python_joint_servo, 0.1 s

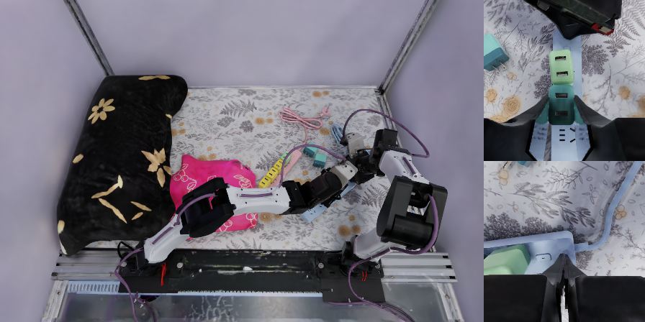R joints -17 87 51 -36 -20 -43, 288 -354 45, 38 24 -89, 50 -87 -2, 0. L joints -72 132 100 0 -17 -12, 230 -271 77, 53 -68 -51, -79 -61 -1, 27. Camera -181 3 952, 51 2 -86, 1 -100 -2
right.servo_j([-0.296, 1.518, 0.882, -0.620, -0.347, -0.751])
right.gripper.move(0.000)
left.servo_j([-1.257, 2.300, 1.738, -0.002, -0.298, -0.202])
left.gripper.move(0.027)

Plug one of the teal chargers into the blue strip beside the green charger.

right.servo_j([-0.294, 1.546, 0.864, -0.605, -0.337, -0.752])
left.servo_j([-1.258, 2.322, 1.704, -0.024, -0.291, -0.203])
left.gripper.move(0.000)
